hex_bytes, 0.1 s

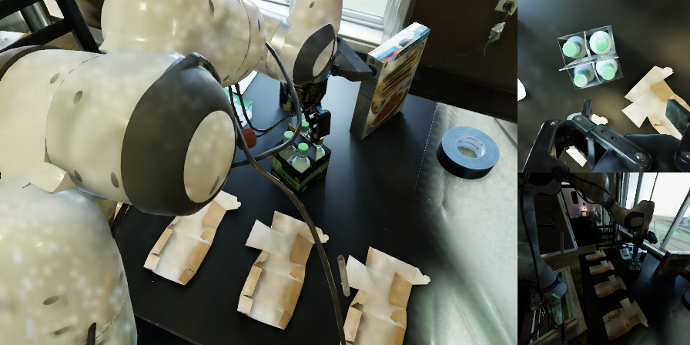R 100 690 613, 2 100 1, 43 0 -90, 88. Camera 955, 0 81 58, 100 0 0

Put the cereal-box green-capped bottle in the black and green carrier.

done
